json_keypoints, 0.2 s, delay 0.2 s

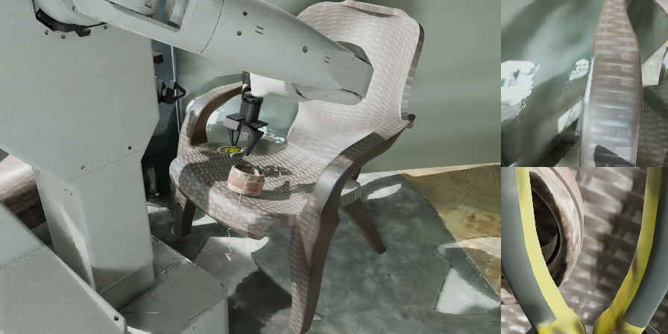R 465 -13 155, -27 4 -96, -22 97 10, 45. L 448 255 272, 94 2 -33, 2 -100 0, 89. Camera -414 -837 808, 64 57 -51, 67 -75 0
{"right": {"points": [497.5, -17.9, 270.0, 472.2, -44.8, 151.3, 457.7, 18.6, 158.0]}, "left": {"points": [334.8, 253.2, 312.2, 448.9, 200.9, 271.9, 446.8, 310.1, 272.1]}}

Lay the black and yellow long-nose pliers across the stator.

{"right": {"points": [480.9, -68.1, 264.2, 446.3, -78.7, 149.4, 442.6, -59.1, 150.4]}}
